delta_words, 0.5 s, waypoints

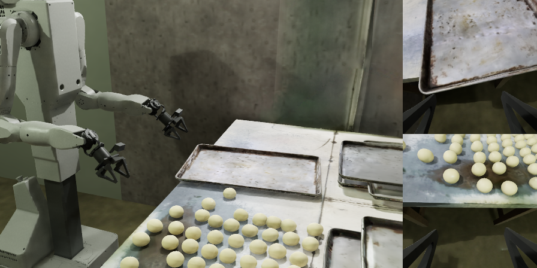R -320 733 1497, 68 62 -39, -37 -17 -91, 89. L -100 750 2049, 74 64 -23, -41 14 -90, 89. Base. Camera 881, 0 34 94, 100 0 0

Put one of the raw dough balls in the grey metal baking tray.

R close 1 L tipaway 0 close 1 B522510509
